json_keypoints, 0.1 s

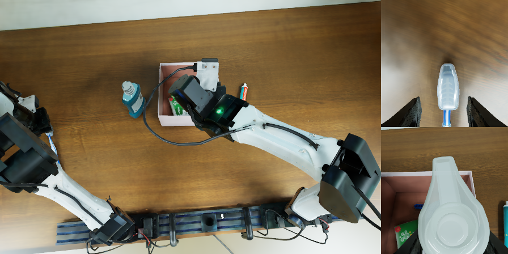R 358 -13 187, 78 -7 -62, -8 -100 1, 45. L 318 506 31, 0 1 -100, 34 -94 -1, 39. Camera -3 45 865, 33 -1 -94, -8 -100 -1
{"right": {"points": [265.0, -4.8, 261.5, 361.2, 19.4, 186.3, 355.6, -45.8, 186.8]}, "left": {"points": [317.8, 505.3, 150.6, 327.8, 478.5, 30.4, 307.9, 534.0, 30.9]}}

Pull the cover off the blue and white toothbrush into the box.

{"right": {"points": [265.2, -7.0, 206.5, 358.6, 10.4, 127.3, 353.1, -48.7, 130.2]}, "left": {"points": [322.8, 506.0, 137.8, 331.0, 477.2, 17.8, 311.3, 533.7, 17.9]}}
